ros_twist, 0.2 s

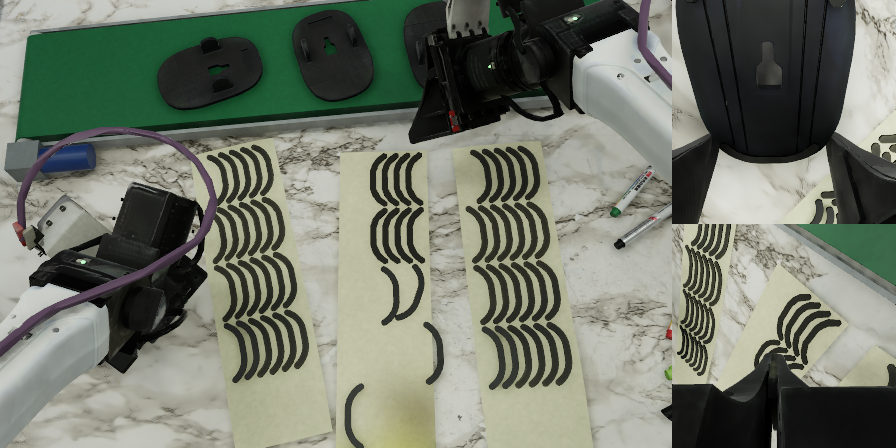R 426 -2 99, 17 72 -67, 48 -66 -58, 0. L 241 291 27, 33 39 -86, 81 -59 4, 80. Camera 4 0 852, 38 10 -92, 4 -99 -9

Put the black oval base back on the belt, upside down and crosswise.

right_twist: {linear: {x: 0.000, y: 0.000, z: 0.000}, angular: {x: 0.00, y: 0.00, z: 0.00}}
right_gripper: {position: 0.000}
left_twist: {linear: {x: -0.013, y: 0.006, z: 0.110}, angular: {x: 0.02, y: 0.08, z: 0.00}}
left_gripper: {position: 0.063}
